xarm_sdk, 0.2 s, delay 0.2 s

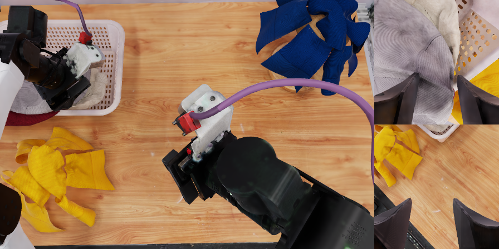R 244 7 339, 57 64 -51, 68 -72 -13, 56. L 435 294 126, 17 -17 -97, -83 -55 -5, 51. Camera 149 1 823, 28 0 -96, -2 -100 0
right.set_servo_cartesian([244.2, 6.8, 339.4, -165.3, -57.9, 31.1])
right.set_gripper_position(553)
left.set_servo_cartesian([435.0, 293.6, 125.5, -177.0, -13.5, -57.2])
left.set_gripper_position(507)

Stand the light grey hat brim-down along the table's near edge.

right.set_servo_cartesian([241.0, 5.2, 345.5, -162.8, -57.3, 26.6])
left.set_servo_cartesian([415.2, 275.2, 252.2, -161.6, -27.3, -54.6])
left.set_gripper_position(373)
